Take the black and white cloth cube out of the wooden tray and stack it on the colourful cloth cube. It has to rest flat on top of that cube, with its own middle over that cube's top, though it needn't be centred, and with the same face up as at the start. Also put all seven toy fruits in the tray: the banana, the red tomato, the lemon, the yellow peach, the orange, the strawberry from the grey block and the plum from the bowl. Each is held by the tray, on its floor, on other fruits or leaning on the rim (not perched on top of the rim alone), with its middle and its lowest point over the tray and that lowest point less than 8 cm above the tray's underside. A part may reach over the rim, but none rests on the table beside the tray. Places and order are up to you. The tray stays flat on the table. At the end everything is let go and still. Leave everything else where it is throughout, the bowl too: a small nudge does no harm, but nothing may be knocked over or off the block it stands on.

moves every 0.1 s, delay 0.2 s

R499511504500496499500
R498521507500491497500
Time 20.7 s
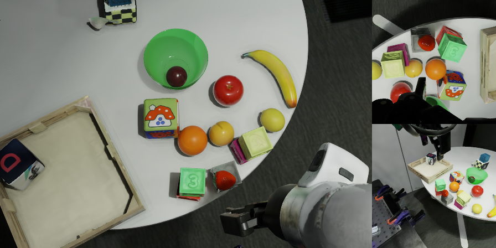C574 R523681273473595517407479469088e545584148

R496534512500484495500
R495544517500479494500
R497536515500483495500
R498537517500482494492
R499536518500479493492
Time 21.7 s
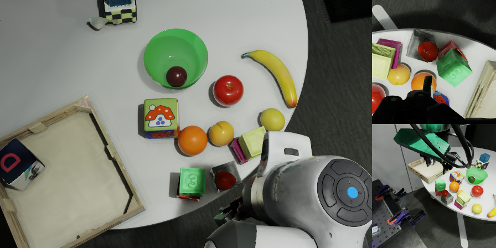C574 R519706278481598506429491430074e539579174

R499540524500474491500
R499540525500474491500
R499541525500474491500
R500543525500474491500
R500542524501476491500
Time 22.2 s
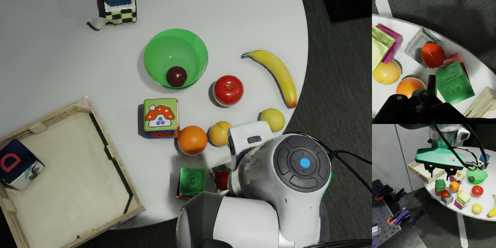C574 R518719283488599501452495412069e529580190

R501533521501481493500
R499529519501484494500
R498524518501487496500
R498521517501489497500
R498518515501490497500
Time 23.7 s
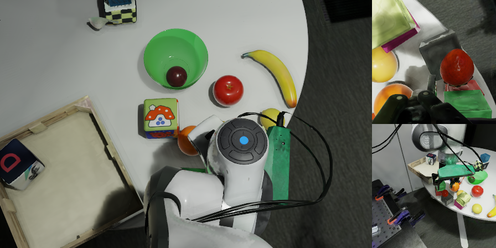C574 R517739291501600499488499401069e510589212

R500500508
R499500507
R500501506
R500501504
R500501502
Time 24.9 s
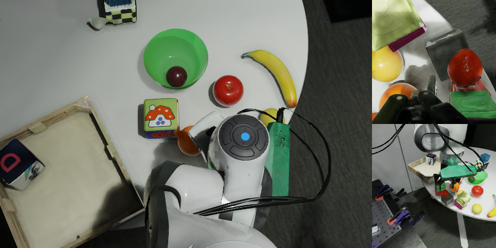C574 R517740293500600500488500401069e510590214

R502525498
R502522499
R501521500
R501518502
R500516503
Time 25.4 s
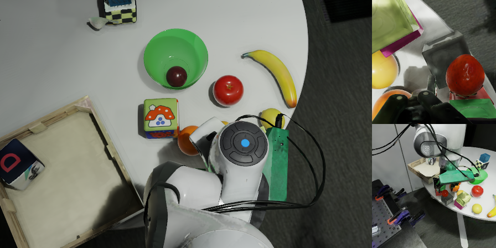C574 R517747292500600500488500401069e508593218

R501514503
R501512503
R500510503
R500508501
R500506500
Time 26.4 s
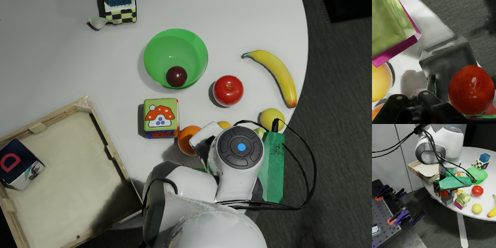C574 R517753292500600499488499401062e507597223

R500497499500500500460
R500497499500500500460
R500497499500500500460
R500497499500500500460
R500497499500500500460
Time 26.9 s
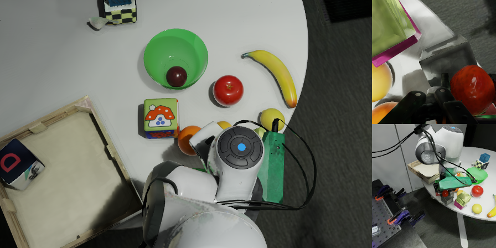C574 R517753292500600499488499401044e507597223

R500497499
R500497499
R500497499
R500498499
R500498498
R501499498
R501499498
R501499497
R501500497
R500500497
hold
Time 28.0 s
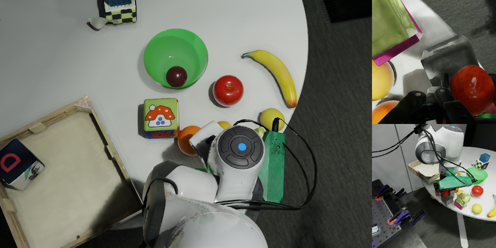C574 R517753292500600500488500401044e507597223

hold
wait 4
R500487500
R500474500
R496453499
R491438497
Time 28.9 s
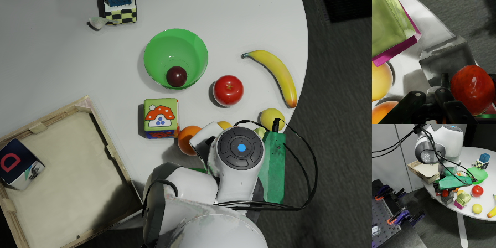C574 R518751292501600500488500401044e508595220

R476434492
R462437487
R452456483
R449474482
R452487484
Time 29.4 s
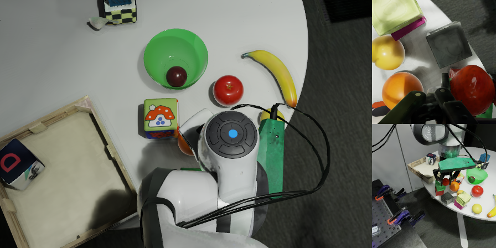C574 R510730291501600500488500401044e512586207

R455497487
R455502489
R454505490
R453507491
R453510493
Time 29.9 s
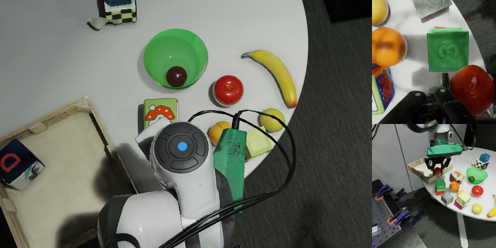C574 R492727286499600500488500401044e512583201

R453512495
R452516498
R451518500
R450520502
R449523502
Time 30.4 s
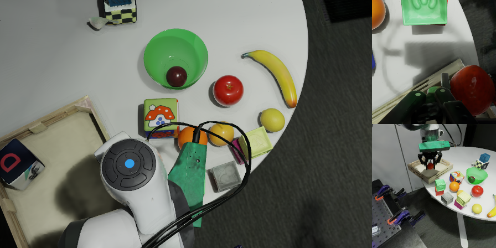C574 R475729280500600499489499401044e507584200

R448524502
R449525502
R448526502
R447527502
R447527502
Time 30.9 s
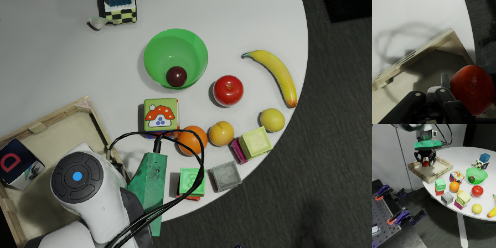C574 R457734276501600499489499401044e498588202

R447529502
R447530501
R447531501
R447532500
R447533500
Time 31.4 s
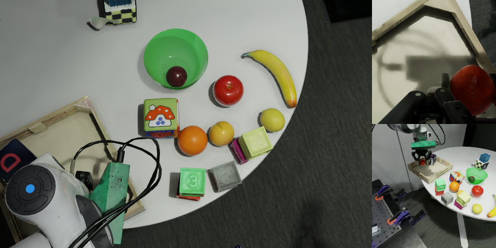C574 R442739274501600499489499401044e489593204

R447534500
R448537500
R450540499
R454540500
R462536501
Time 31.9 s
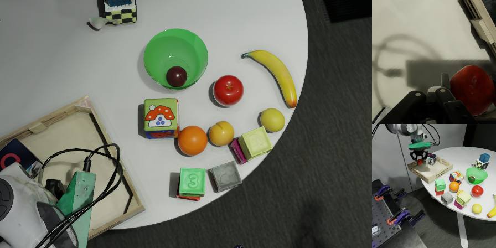C574 R427747271501600500489500401044e480601206

R471535504
R478533505
R483532506
R485530505
R486528504
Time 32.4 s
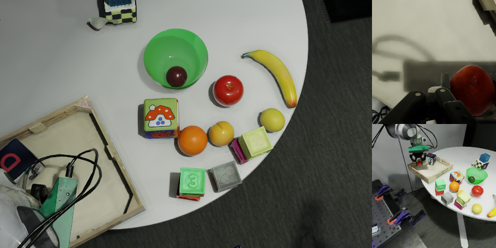C574 R420755271502600500489500401044e473608208

R487526503
R488524502
R489523502499501503490
R491518502499501503490
R492513501499501503490
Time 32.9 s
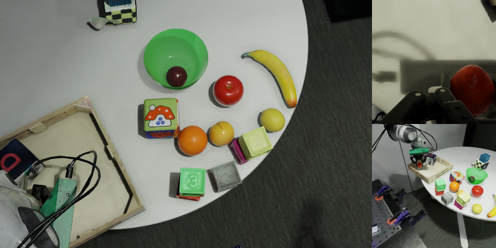C574 R419760271502600500489501401044e471611209

R492511501499501503516
R491510501499501503516
R492510501499501503516
R492511500499501503511
R492511500499501502500
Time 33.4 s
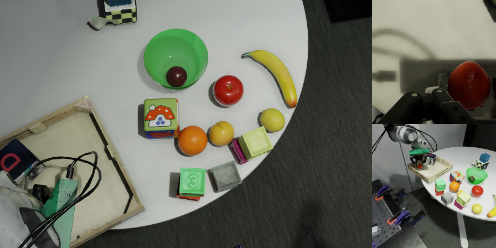C574 R419760271502600501489501401058e471612209

R492511500499501502500
R493510501
R495509502
R497507502
R498503502
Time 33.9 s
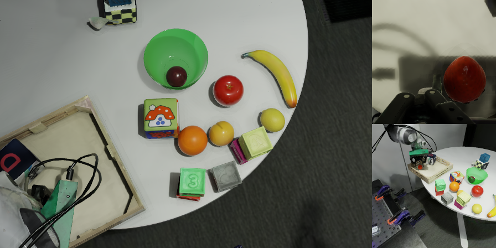C574 R417762271501600500488500401060e470613210

hold
R499498500
R500498499
R501498499
R501498499
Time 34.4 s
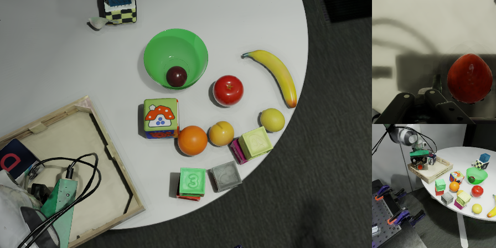C574 R416763272500600500488500401060e470614211

R501498499
R501498499
R501498499
R501498499
R501499499
R501498499
R501499499
R501499499
R501499499
R501499499
R503485498
R504472497
R516459504
R530450511499500498500
R543456516499500497500
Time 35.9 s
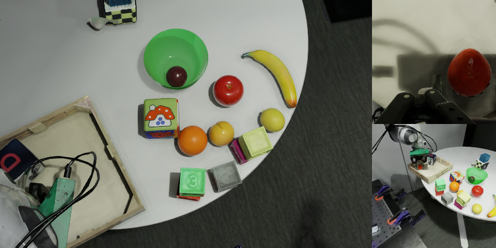C574 R416757273499600500488500401060e473610210

R550464518499500496500
R551474517500499496500
R551482517500499495507
R550485516500499495507
R548486516500499495505
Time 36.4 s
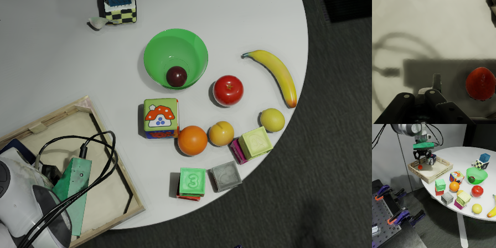C574 R432745281502600499487500401064e481602210

R547486517500499495505
R548486518499499495505
R547486518499499495505
R548487519500499495505
R548487519500499495500
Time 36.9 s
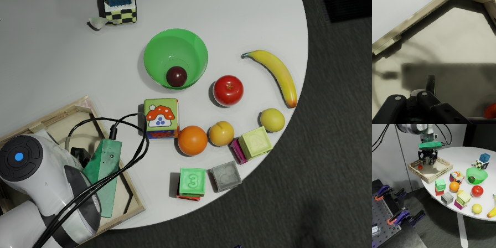C574 R446742288506600499487499401072e486599211

R547488518500499495500
R547489518499498495505
R547490519499498495505
R547490519500499495500
R547491520500499495500
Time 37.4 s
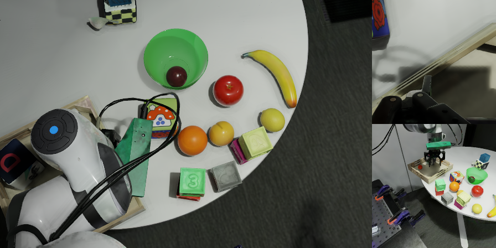C574 R462738295510600498488499401082e491597213

R547492520500499495500
R546492520500499495500
R546494521499499495500
R546495522499499494500
R545495523499499494500
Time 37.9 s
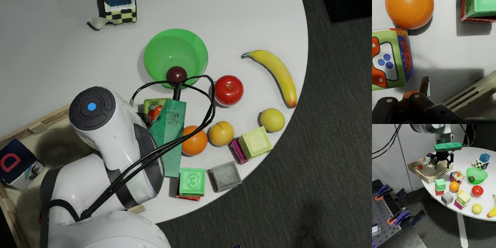C574 R481736303514599498487499401082e496597216

R545498525500499494500
R545502527500499494500
R545505527500499494500
R545511528500499494500
R545516529500499494500
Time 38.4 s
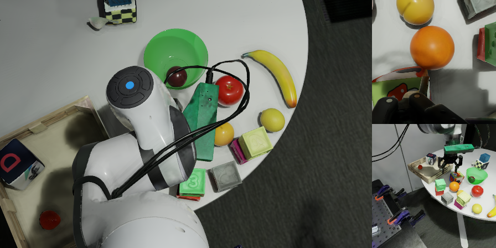C574 R497735310517598497487499401082e499598220

R544519529500498494500
R532516524500498495500
R525520522500498495500
R519522520501498496500
R516524518501499496500
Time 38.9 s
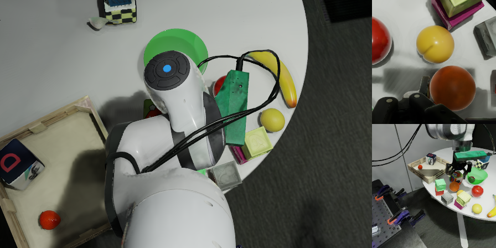C574 R510739315520598495487498401082e501601225

R515523518502499497500
R512521517502499497500
R508519516
R505518514
R502517513
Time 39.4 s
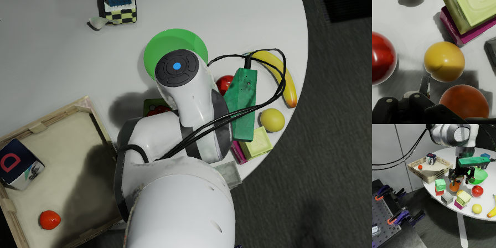C574 R514744317523597495487498401082e500605229

R502517512
R502517511
R502516511
R501513511
R500511511
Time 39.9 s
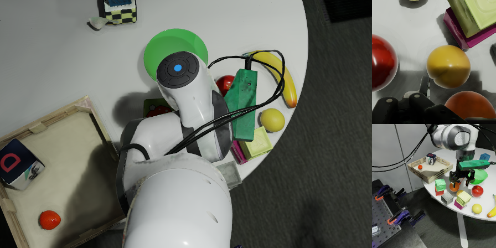C574 R515748318524597495488498401082e499607231

R499509510
R499508510
R500507510
R500507510
R500507508
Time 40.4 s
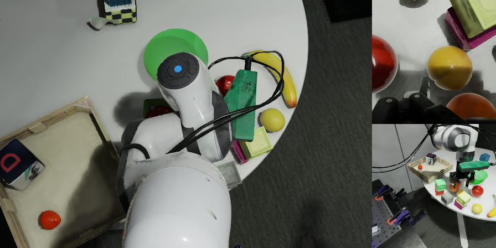C574 R515749319524597495488498401082e499609232

R500506505
R500503503
hold
hold
R500498499
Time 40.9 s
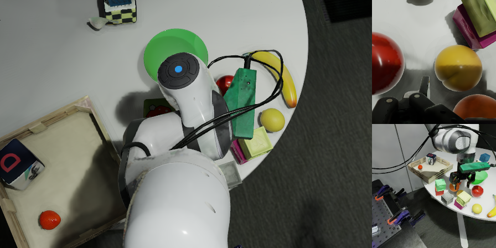C574 R515751321524597497488500401082e499610233

R500498499
R500499498
R500499498
R500499498
R500499498
R500499498
R500499498
R502504501500505500500
R504509503500510500500
R506519504500509500500
R508529505499507500500
R507535505499504500500
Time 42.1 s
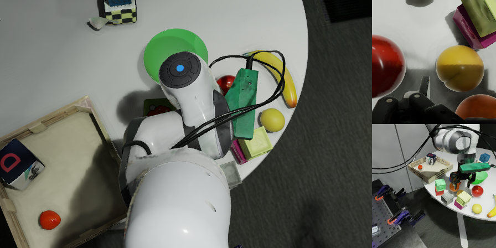C574 R516753321523597496483500402082e499612235

R507536506
R505533507
R504527507
R502522506
R501517505
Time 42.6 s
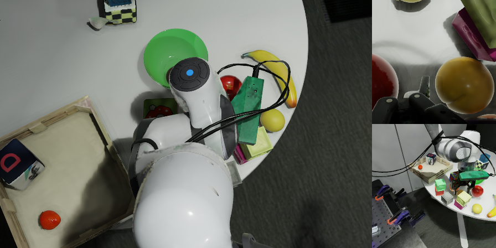C574 R519762320523597494480499402082e500617238

R501515505
R500506504
R498498504
R498497504501501500460
R498497503501501500460
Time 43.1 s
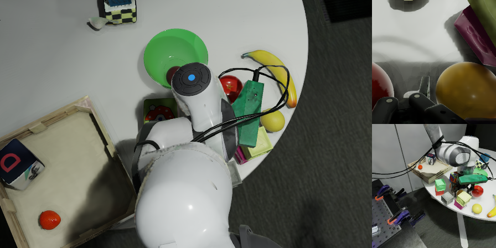C574 R519766320523597494480499402081e500620240

R498498502501501499460
R499498501500501499460
R499498501500501499460
R499499501500501499460
R499499501500501499460
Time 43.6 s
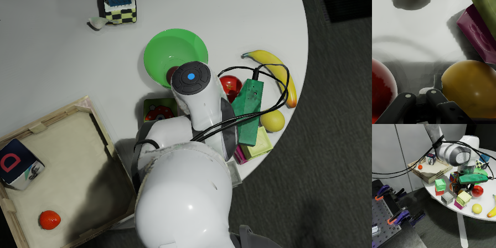C574 R519765321523597495480499402058e500620240

R499499500500500499460
hold
hold
R503499500
R503499500
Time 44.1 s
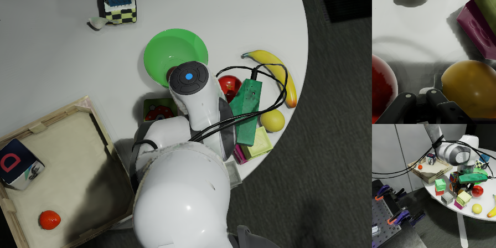C574 R518765321523597495480500402058e499620240

R503500499
R502500499
hold
hold
hold
